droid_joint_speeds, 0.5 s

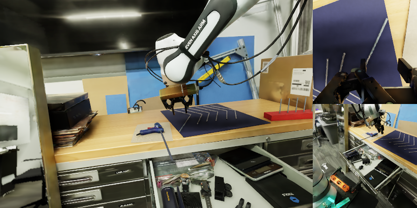R joints -5 23 14 -106 -38 138 58, 694 35 89, 27 -28 -92, 45 88 -14, 51. Camera 73 357 298, 92 -31 -23, -33 -94 -7

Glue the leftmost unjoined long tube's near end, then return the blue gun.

[0.12, 0.10, -0.07, 0.19, 0.25, -0.15, -0.88, 0.40]
